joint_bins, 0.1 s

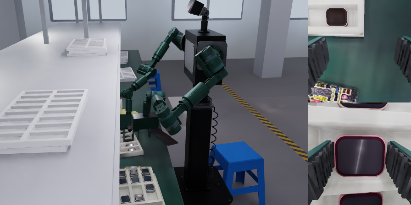R joints -47 104 64 -25 22 57 -66, 419 32 30, 5 29 -96, 98 17 10, 50. L joints 36 52 -7 -112 -54 65 -11, 333 213 142, 7 -34 -94, -98 -19 0, 63. Camera 435 1775 920, -10 -93 -34, -99 10 0

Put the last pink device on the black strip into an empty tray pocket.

127 127 127 126 128 128 128 124 128 128 128 128 128 128 128 200
